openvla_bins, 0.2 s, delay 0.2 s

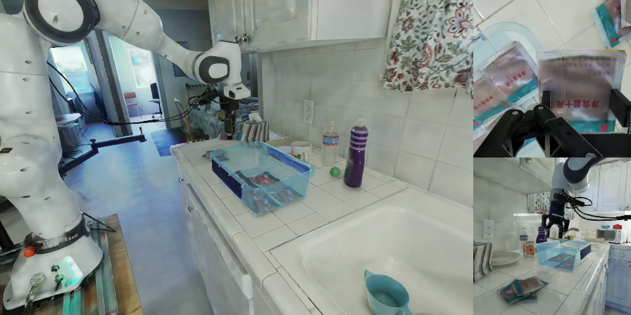R -23 -91 949, 1 87 50, 12 -50 86, 64. Camera 438, -7 -92 -38

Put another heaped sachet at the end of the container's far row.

141 134 113 133 104 113 158
